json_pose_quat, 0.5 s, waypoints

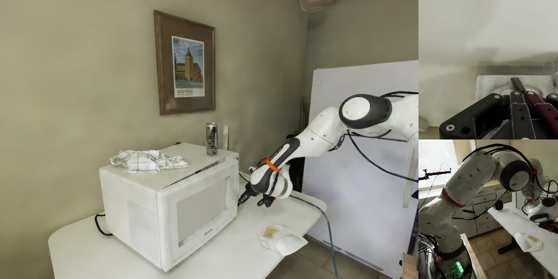R 744 -80 48, 58 11 -81, -21 98 -2, 0. Camera 188 700 608, 68 -70 -23, -72 -70 -1
{"arm": {"position": [0.744, -0.080, 0.048], "rotation": [0.311, -0.102, 0.945, 0.022], "gripper": 0.000}}

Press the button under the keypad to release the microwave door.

{"arm": {"position": [0.695, -0.115, 0.072], "rotation": [0.286, -0.090, 0.954, 0.018]}}
